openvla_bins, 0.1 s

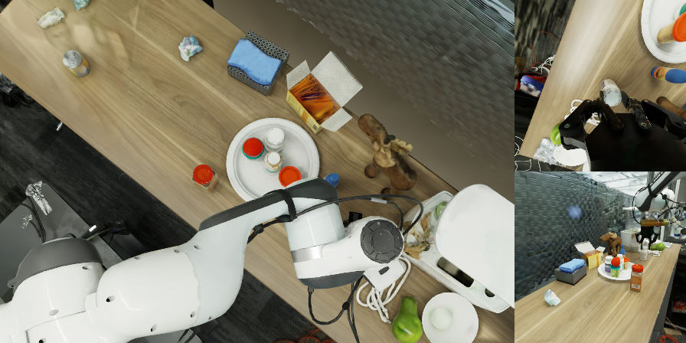R 190 164 1121, -1 17 99, 14 -98 17, 39. Camera 1212, 0 -16 -99

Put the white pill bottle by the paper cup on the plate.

128 128 128 128 128 128 0
